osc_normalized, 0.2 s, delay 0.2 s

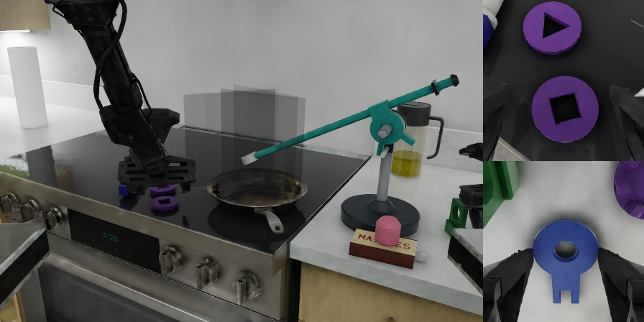R 351 -433 16, 0 0 -100, -4 -100 0, 51. L 552 175 39, 78 4 -63, 5 -100 0, 77. Camera -290 7 397, 94 0 -33, 0 -100 0

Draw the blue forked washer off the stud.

[-0.002, -0.001, 0.009, 0.000, 0.005, 0.006, -0.09, 0.000, 0.000, 0.000, 0.000, 0.000, 0.000, -1.00]
